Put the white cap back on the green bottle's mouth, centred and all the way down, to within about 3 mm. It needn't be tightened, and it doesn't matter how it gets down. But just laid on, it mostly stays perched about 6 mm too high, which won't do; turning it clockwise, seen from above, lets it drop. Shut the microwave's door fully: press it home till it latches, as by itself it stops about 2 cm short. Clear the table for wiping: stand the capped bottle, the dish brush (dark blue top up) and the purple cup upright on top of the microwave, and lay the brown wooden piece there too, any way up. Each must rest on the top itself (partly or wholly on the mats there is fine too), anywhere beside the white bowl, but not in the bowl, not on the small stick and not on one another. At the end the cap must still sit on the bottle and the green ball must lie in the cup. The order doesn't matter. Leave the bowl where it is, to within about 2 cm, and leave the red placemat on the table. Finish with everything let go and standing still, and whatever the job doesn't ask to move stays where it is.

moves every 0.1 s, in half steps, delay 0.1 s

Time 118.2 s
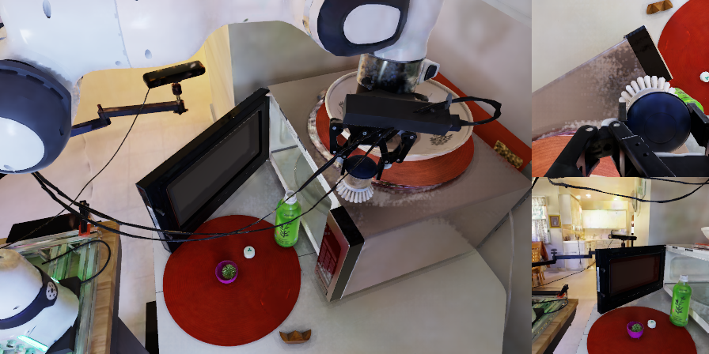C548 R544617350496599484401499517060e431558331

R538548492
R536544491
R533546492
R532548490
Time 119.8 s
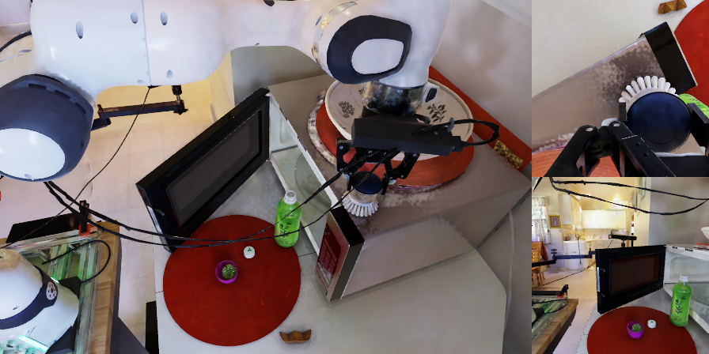C548 R548626349497598483401500515060e434561331

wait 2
R502500501500500500519
R502500501500500500519
R499500502502500501519
R499500502502500501514
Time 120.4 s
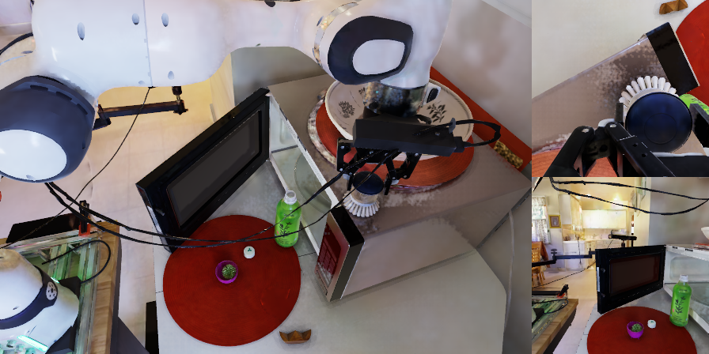C548 R549626349497598483401500515071e435561331

hold
R497494503
R497494503
R497496503
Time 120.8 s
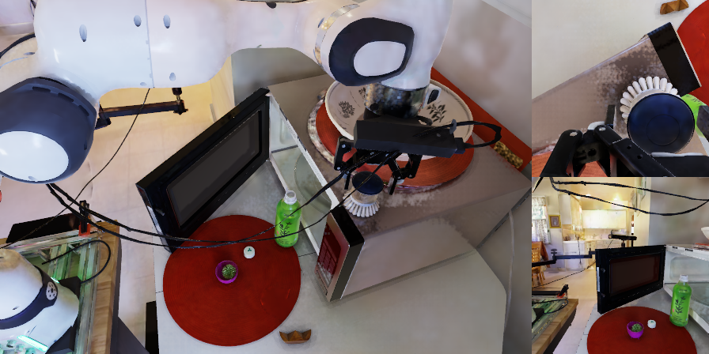C548 R549627349497598483401500515079e435562331

R496498501
R496500501
R496500501
R496474507
R497448512
R486424521501498502500
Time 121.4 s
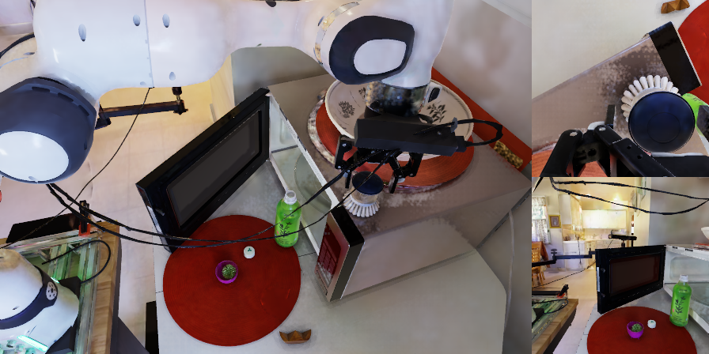C548 R550625349498599483401500515079e435562331

R478412529501494502500
R448434548504488501500
R419456561506484502500
R377496570508476502500
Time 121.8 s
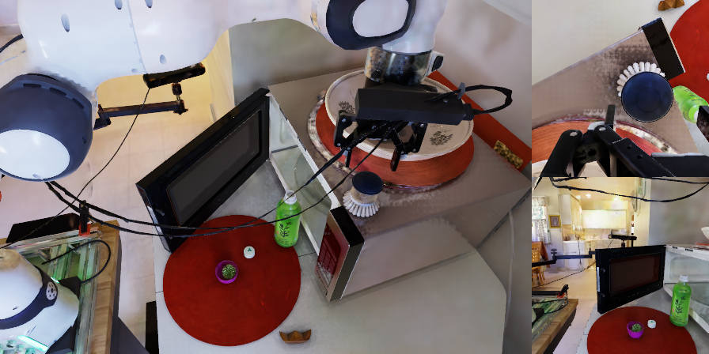C548 R547614354499599485401501511079e433560332

R344526572510470503500
R326566552512466503505
R316592529514462504505
R325624490514460504507
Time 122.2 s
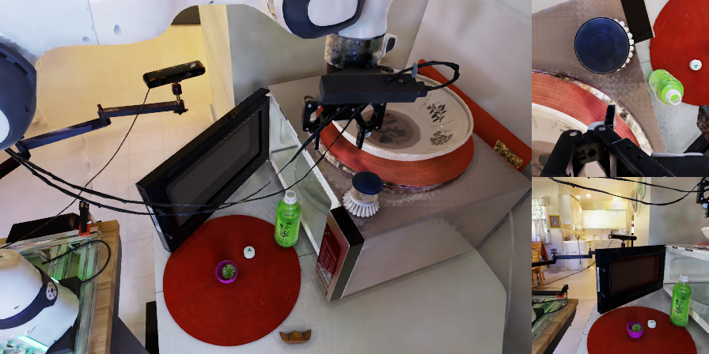C548 R533616367501599490400500494081e420549330

R337644460515458504500
R348658440517456507500
R359660431519454507500
R364656430519454507500
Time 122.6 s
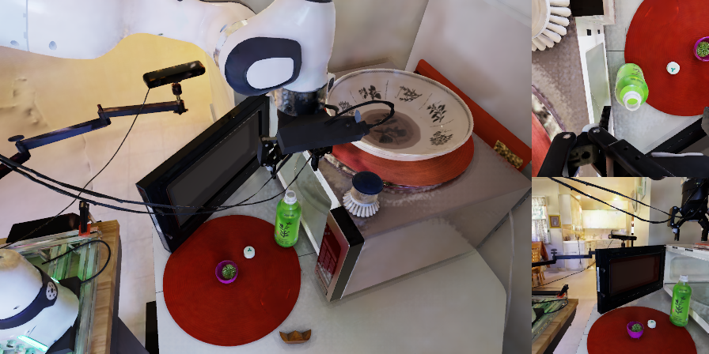C548 R513637365500600497405499470086e405540325

R367650433519454505500
R368646437517456507500
R368642443515456506500
R369642448515460506500
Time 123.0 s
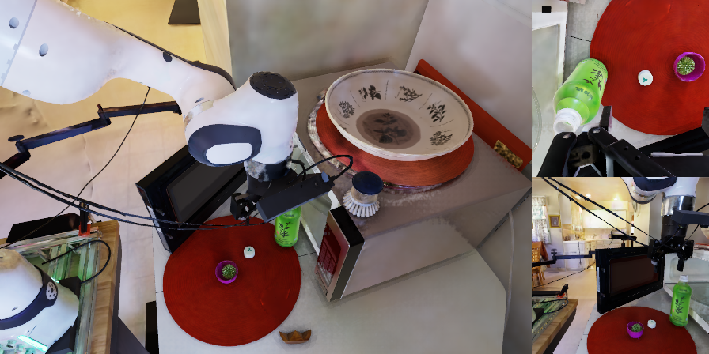C548 R497661356495600505415498447086e400538322

R374644451513462506500
R387638459511468505500
R400636465509474506500
R426622476507482506500
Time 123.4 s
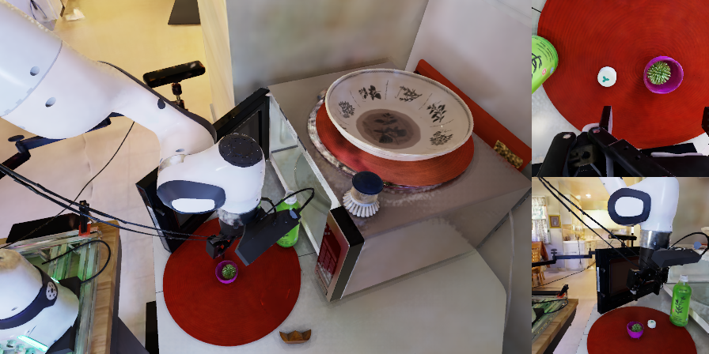C548 R481682349490599510429500430086e402538322

R444608485505486505500
R462584494503492503500
R473562499
R480538499
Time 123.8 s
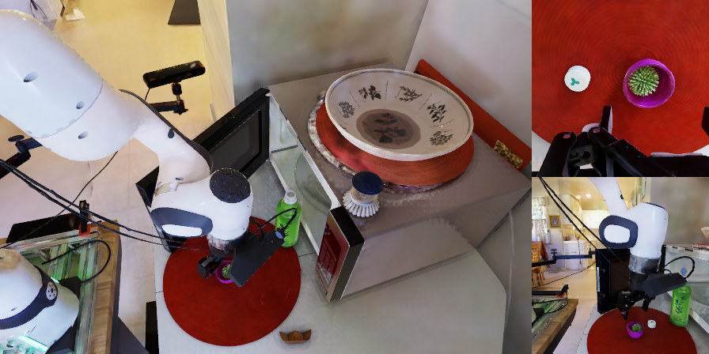C548 R474697347486598511435499424086e410542324

R484518498
R488506497
R488502497
R488502497
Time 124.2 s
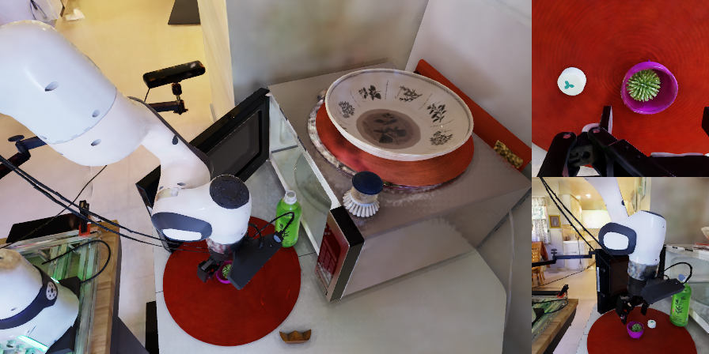C548 R473700348486598511435499424086e413543325

R488502497
R488502497
R489502495
R489502495
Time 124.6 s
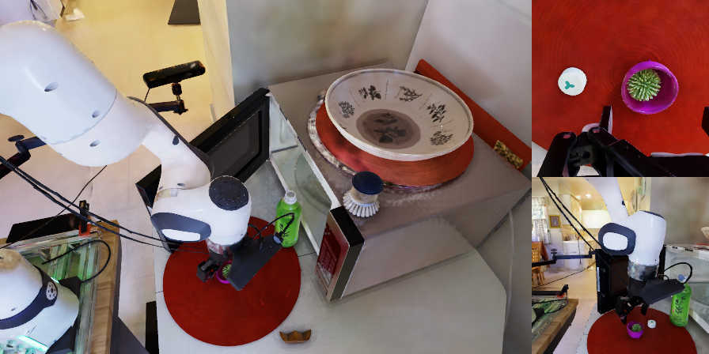C548 R473700348486598512435500424086e413543325

R492500498
R496498499
R500496500
R500494500
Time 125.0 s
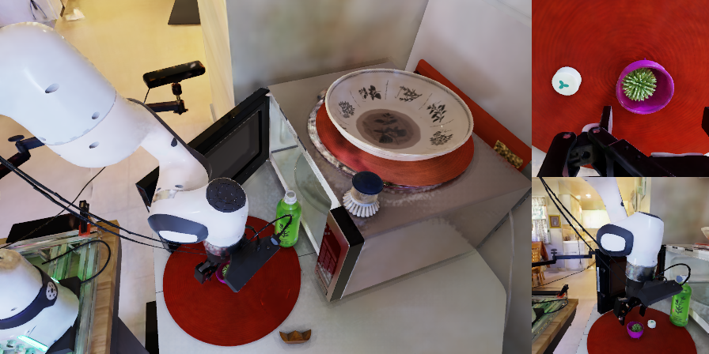C548 R472701347486598512434500425086e413543325

R500494500
R500494500
R500494500
R500496500
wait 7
R515510498
R530520496
R527540499
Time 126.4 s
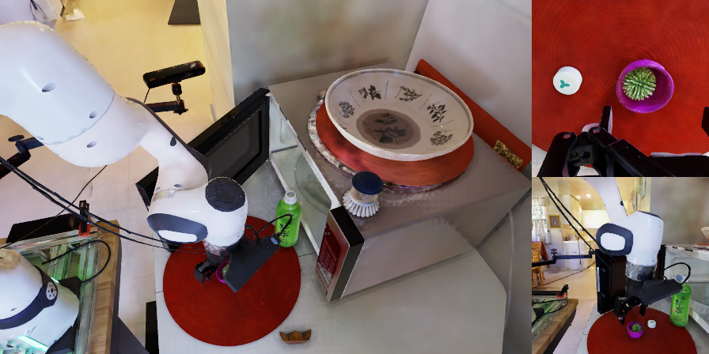C548 R472700347487598512434500425086e413543324

R524560502
R519568507
R516570511
R518556511
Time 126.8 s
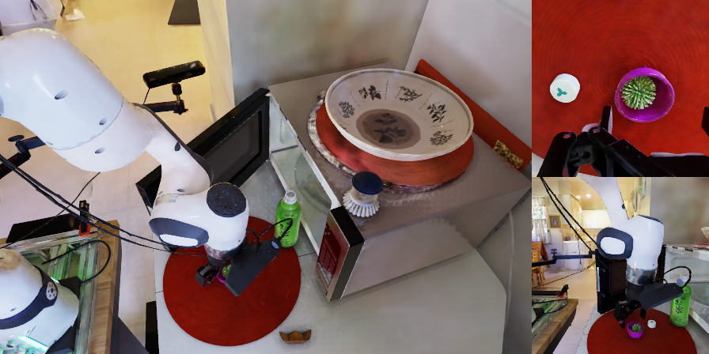C548 R472704346487598512434500425086e416545325

R520542510
R523528508500500500486
R521522506500500500486
R521520506500500500487
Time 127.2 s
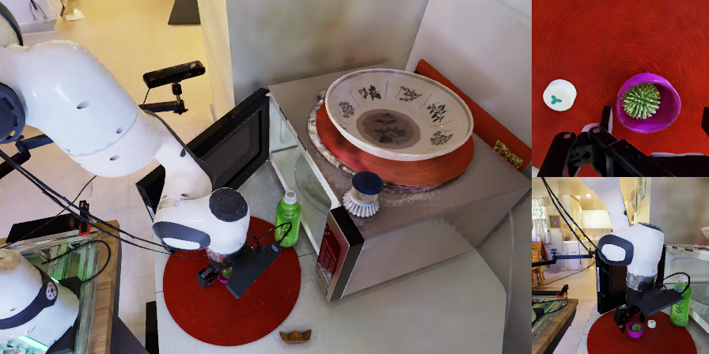C548 R472707347486598511434499425079e419547326

R519520505
R515520504
R512518503
R506512500
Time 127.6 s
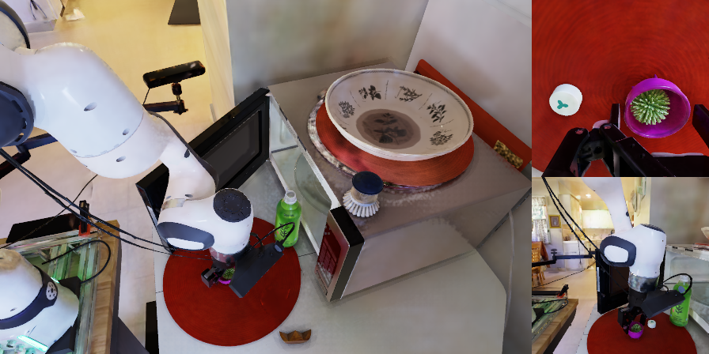C548 R474709347486598511434500425072e421548326

R502506499
hold
R499494498
R499492498500500500460
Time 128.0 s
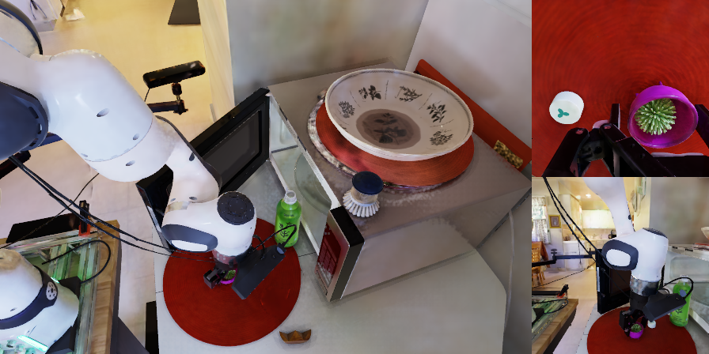C548 R475711348486598511434499425072e423550326

R499492498500500500460
R499492498500500500460
R496488499500500500460
R494486498500500500460
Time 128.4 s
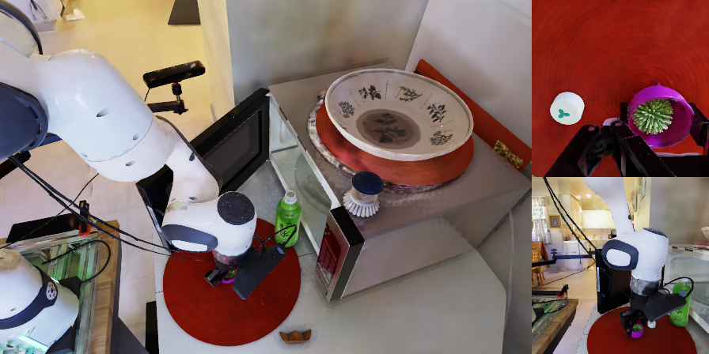C548 R475711347486598511434499425057e423550326

R494486498500500500460
R494486498
R494486498
R494486498
R494488498
R492490498
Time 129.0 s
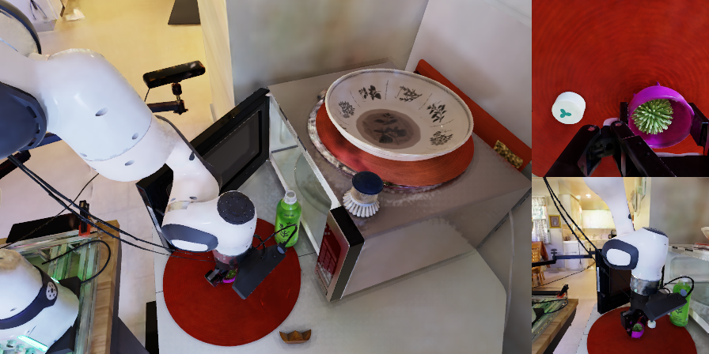C548 R475710348487598512434500425057e423550326

R490492497
R488496497
R490498497
R494500498
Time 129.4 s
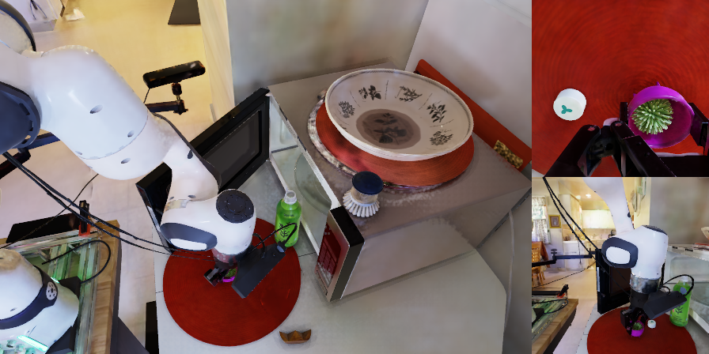C548 R475709348486598512434500425057e422549326

hold
hold
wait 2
R502476501
R502450501
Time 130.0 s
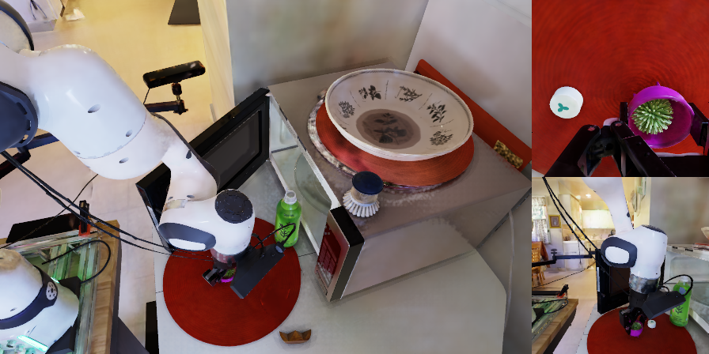C548 R474709347486598512434499425057e421548326

R515402521
R525362538
R541338563
R552330583
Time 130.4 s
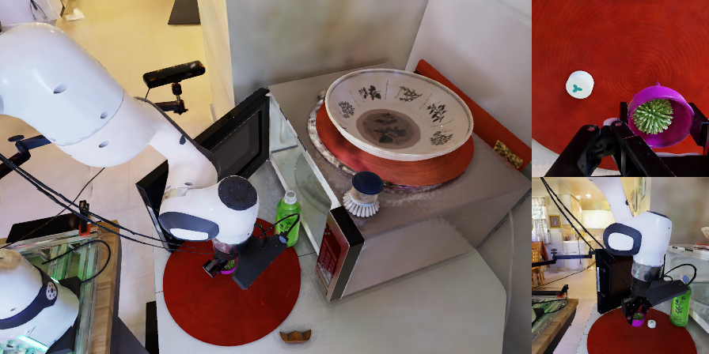C548 R476697350485598512434499425057e413543324

R560336591
R566348593
R570354585
R574356580
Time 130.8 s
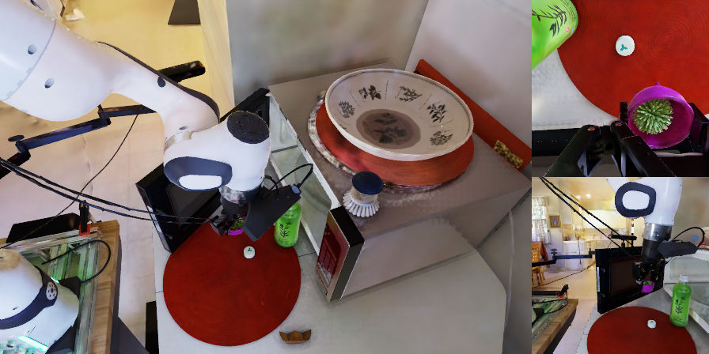C548 R482670363486598513434501425057e399537323

R576356579496502499490
R579356582
R583370599
R588384617
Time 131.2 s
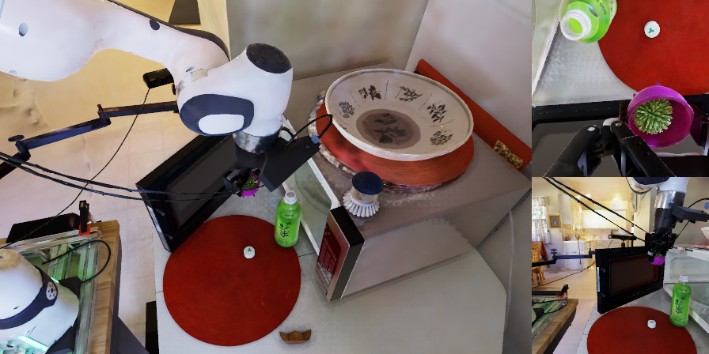C548 R491647374486598513434501425057e397537324

R595406640496504501490
R603430654496504501490
R611452665495502503490
R617468671495502503490
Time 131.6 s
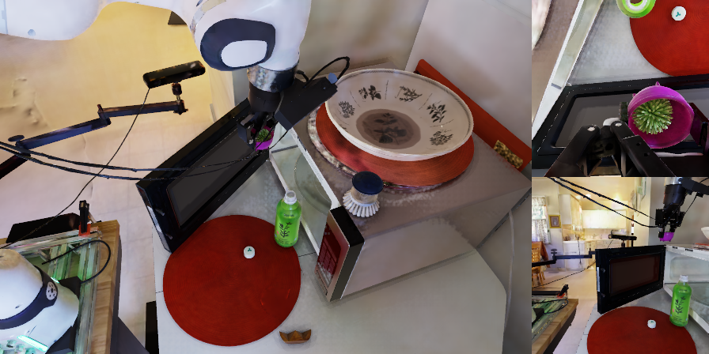C548 R499627391488598514433502425057e402539328

R617484671
R615494670
R603516646
R593532625
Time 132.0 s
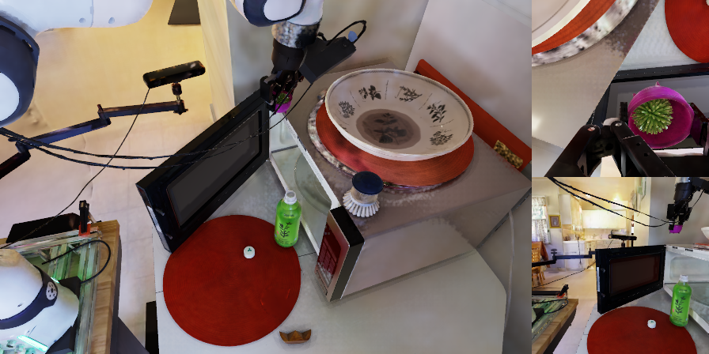C548 R509620414487598512434500425057e418550338

R575556589
R560568560
R544566537
R531558523
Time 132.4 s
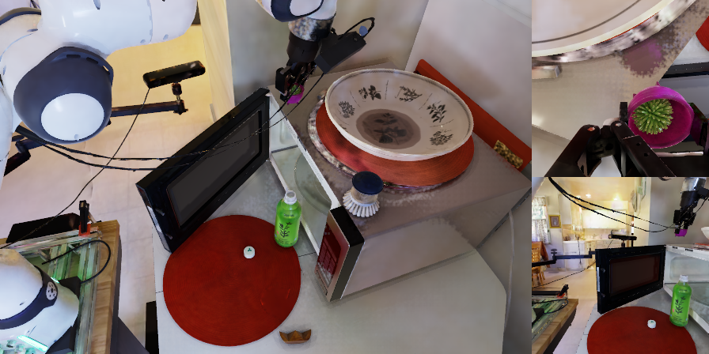C548 R517626426485598512434499425057e429563347

R524546517
R524540517499504496490
R524538517499504496490
R524542517499504496490
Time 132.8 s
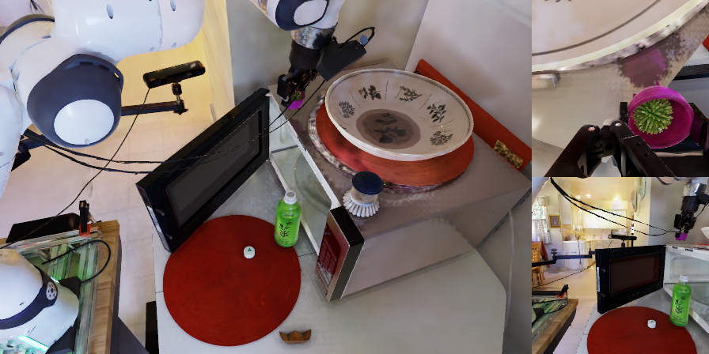C548 R517629426484598511434498425057e430565348

R522540516500504494490
R522538516500504494490
R521534516499504496490
R519530513
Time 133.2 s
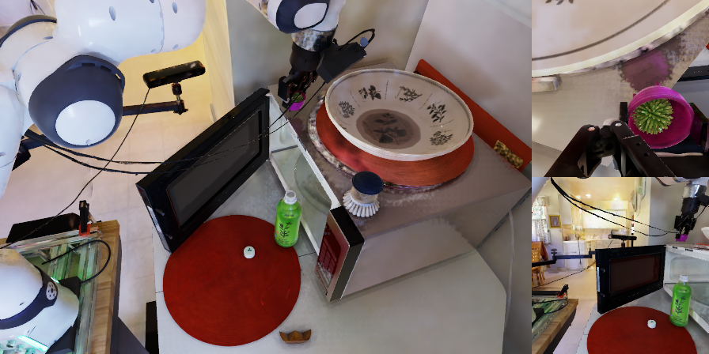C548 R518630426484598512434498425057e431565349

R519530513499504496490
R519530513
R517528515
R511520513
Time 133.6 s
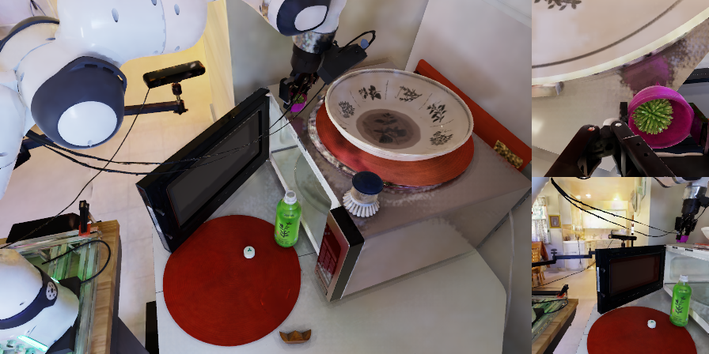C548 R519632427486598511433499426057e431566349

R508508508
R505498504
R506490502
R504490501
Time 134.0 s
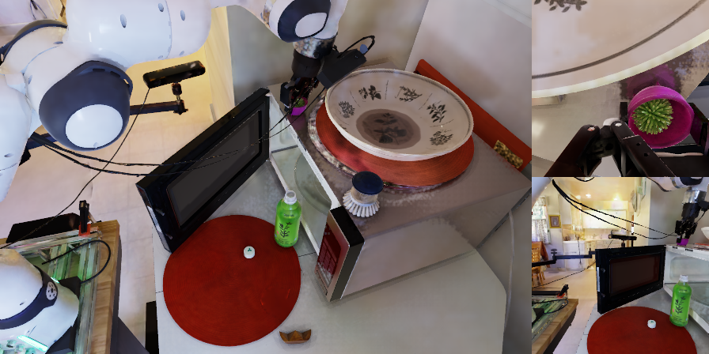C548 R520635428486598511432499426057e432567350

R502494501
hold
R497502497
R497504497
